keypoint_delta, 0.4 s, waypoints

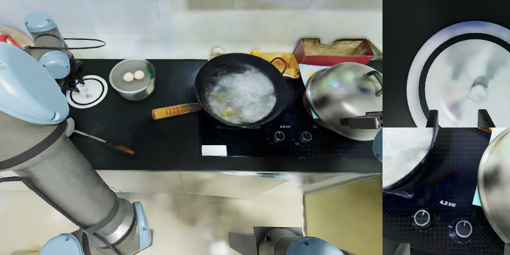R 456 483 268, -20 87 46, 96 9 26, 87. L -492 670 539, -17 98 5, 26 -1 97, 40. Camera 741, -1 89 45, 100 1 0

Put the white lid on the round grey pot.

R500500500495500498504501501 L469493539536503486545503493
